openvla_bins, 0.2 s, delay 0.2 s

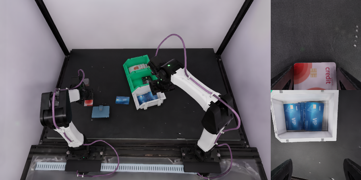R 131 3 904, -2 35 94, 96 -25 11, 63. L -303 31 1102, 3 2 100, 100 -9 -3, 53. Camera 970, -2 -51 -86

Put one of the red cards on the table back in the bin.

128 128 128 128 128 128 189 128 128 128 127 129 127 149
